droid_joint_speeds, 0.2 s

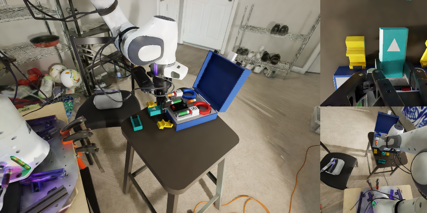R joints -15 17 8 -135 -5 152 7, 508 -54 1, 0 -1 -100, 15 99 -1, 36. Camera 223 -494 441, 41 65 -64, 86 -52 3

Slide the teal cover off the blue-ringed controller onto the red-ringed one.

[-0.12, 0.03, -0.05, 0.03, 0.02, 0.00, -0.18, 1.00]
